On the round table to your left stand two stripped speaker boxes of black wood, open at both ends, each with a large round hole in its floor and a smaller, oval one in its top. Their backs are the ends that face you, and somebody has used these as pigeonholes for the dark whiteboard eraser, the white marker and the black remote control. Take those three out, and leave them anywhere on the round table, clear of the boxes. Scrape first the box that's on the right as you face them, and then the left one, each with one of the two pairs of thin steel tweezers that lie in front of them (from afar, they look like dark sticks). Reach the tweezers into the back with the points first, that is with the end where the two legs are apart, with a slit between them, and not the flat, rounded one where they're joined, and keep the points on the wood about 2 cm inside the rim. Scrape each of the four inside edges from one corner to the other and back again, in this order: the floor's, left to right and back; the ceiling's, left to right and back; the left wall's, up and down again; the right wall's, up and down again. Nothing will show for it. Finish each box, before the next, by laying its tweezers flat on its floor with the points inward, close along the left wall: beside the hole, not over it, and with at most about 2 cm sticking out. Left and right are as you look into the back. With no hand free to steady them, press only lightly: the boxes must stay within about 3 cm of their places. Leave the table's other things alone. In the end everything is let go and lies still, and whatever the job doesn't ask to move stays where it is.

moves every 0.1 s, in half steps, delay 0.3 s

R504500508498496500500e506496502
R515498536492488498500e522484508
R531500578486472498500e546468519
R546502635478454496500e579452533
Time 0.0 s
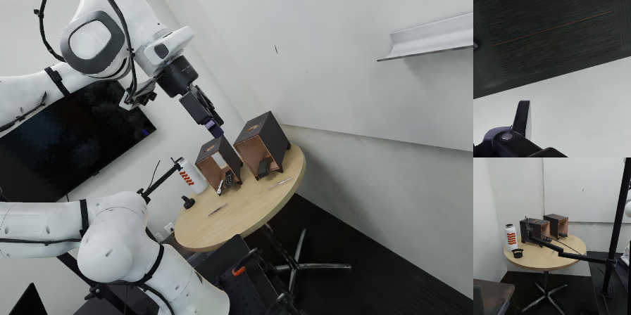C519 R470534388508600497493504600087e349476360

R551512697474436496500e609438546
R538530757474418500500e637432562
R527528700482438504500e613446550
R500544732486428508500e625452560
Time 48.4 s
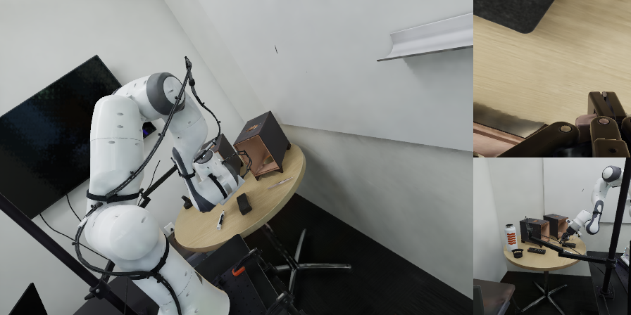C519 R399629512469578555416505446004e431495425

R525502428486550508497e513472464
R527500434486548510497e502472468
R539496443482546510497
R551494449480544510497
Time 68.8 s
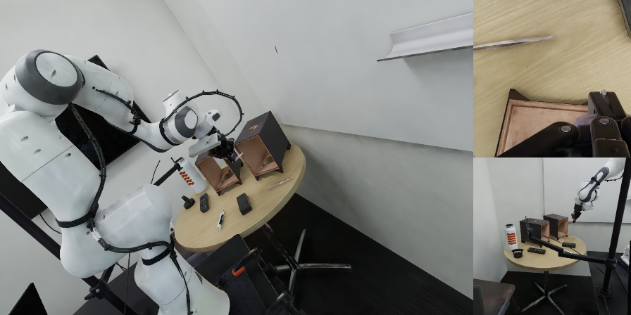C519 R439591495507597523404500528003e401464389

Re492500498
R498500496e490500500
R498502496e490500500
R498502496e490500502
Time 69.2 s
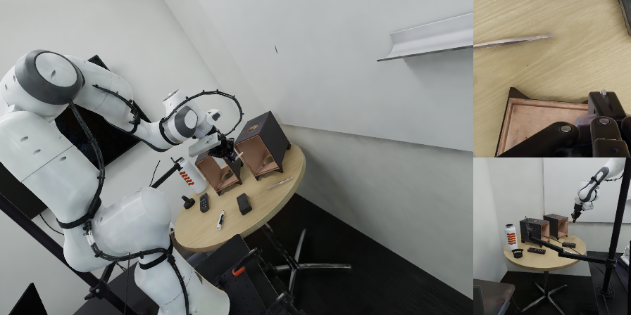C519 R439590495507597524404500528003e401464389

R500504496e490500502
R498504496e490500502
R498506494e490500504
R498506494e490500504
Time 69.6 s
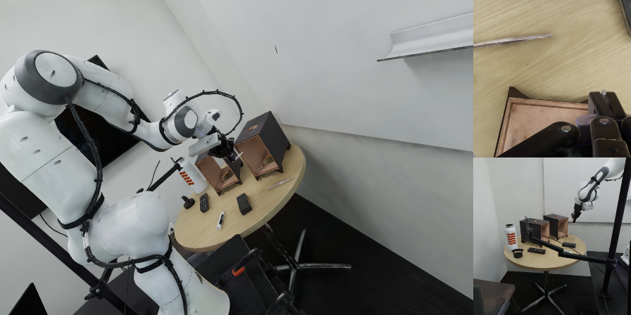C519 R439590495507597524404500528003e401464389

R498508494e490500504
R498508494e490500504
R498508494e490500506
R496510494e490500506
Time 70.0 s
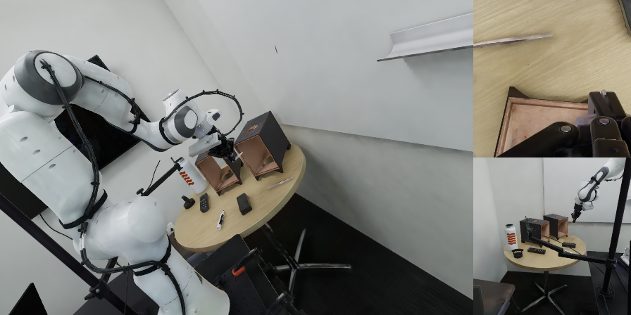C519 R439590495507597524404500528003e401464389

R496510494e490500506
R496508494e490500506
R498506496e492500506
hold
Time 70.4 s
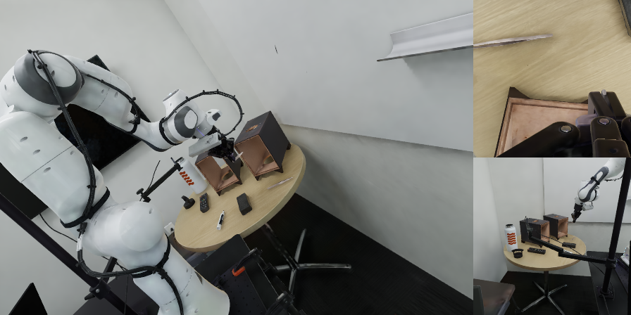C519 R439590495507597524404500528003e401464389

hold
hold
hold
hold
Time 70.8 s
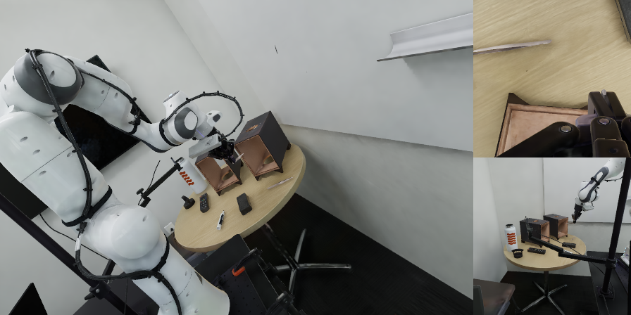C519 R439591494506597523404500528003e401464389

hold
hold
hold
R502504500e502500502
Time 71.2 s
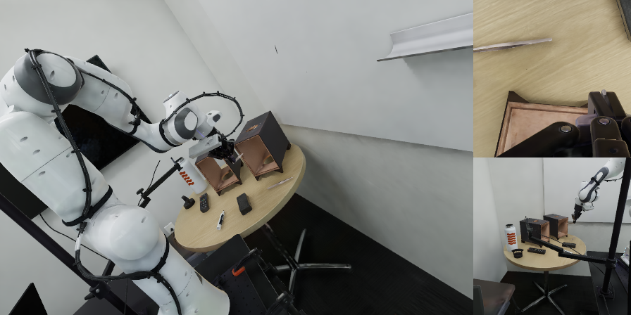C519 R439591494507597524404500528003e401464389

R502510498496500498497e506502508
R504522492492500498497e512504514
R506538488488500496497e522508522
R508554482484500496497e532512531
R510566480480502496497e545516537
R510576478478504496497e555520543
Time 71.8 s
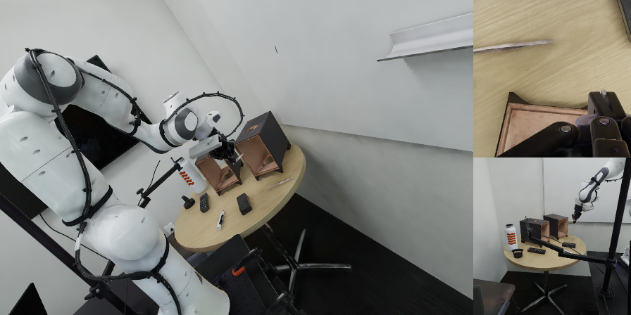C519 R439592494507597523404501527003e401464389

R510580476478504496497e565524545
R512582480478504496497e575528545
R512580484480504496497e585534543
R514576490482504496497e593538539
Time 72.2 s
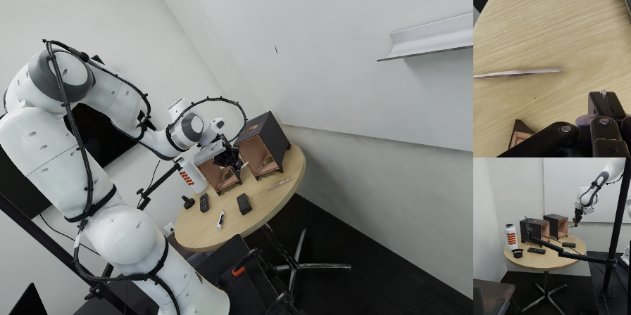C519 R440601489510598515403506525003e406466393

R514572496486506496497e601542532
R516566504492506496497e606548524
R518560512496508496497e610550516
R520550520502508496497e612554506
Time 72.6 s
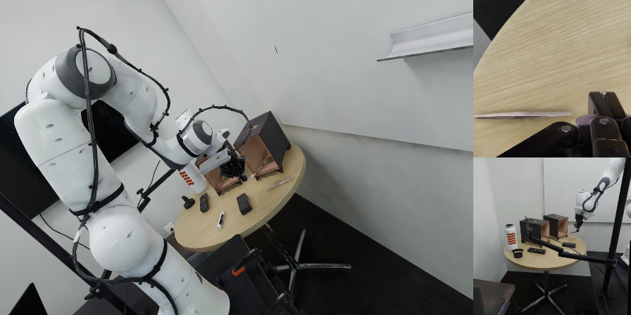C519 R440612484512599506403510523003e415469397

R524540530508510494497e612556498
R529530538514510494497e610558488
R533518545518512494497e606560480
R539508551522514494497e600560474
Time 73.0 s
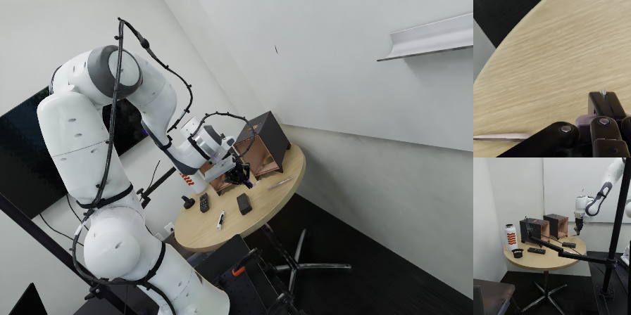C519 R441620483514599505403513522003e428474398

R543498557526516494497e594560469
R549490561528518494497e587560465
R551484561528518496497e579558465
R553480559528518496497e571554465
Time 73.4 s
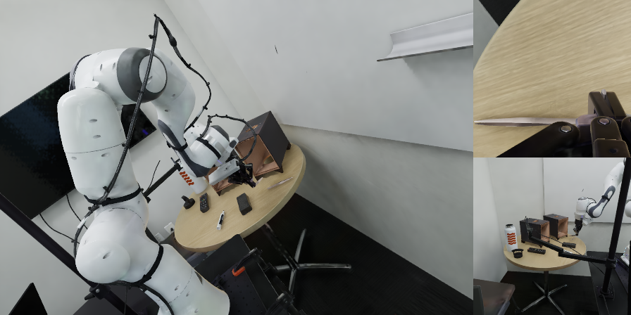C519 R444622488518598513404514525003e441480395

R553478553526518496497e561550467
R549478547524518496497e552544471
R543482537520516496497e542538477
R536488529514514496497e530530486
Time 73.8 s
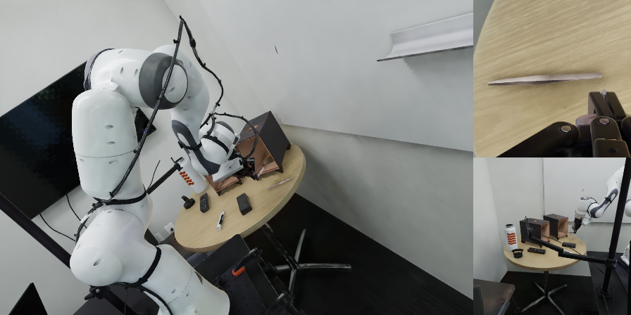C519 R449619495520595526406512531003e450486389

R528496522508512496497e522522496
R524500516504510496497
R522502514504510496497
R524502512504510496497
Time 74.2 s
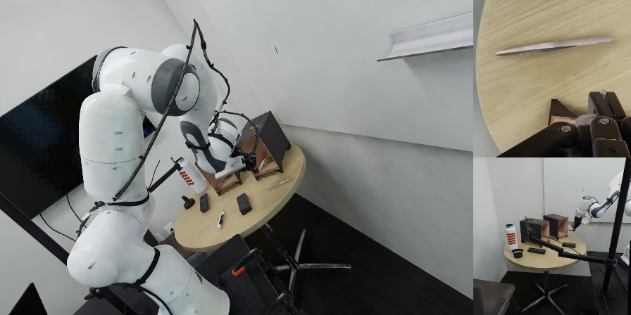C519 R452615499521592533407509535003e455489385

R526502510502510496497
R526502510502510496497
R520504510502508496497
R512504508
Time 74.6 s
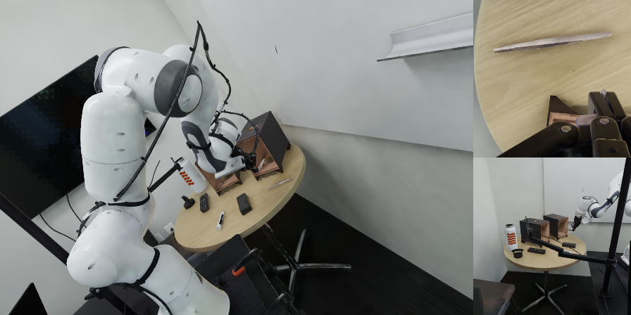C519 R452615499522592534407509536003e456490385

R504504504
R498502502
R498502502
hold
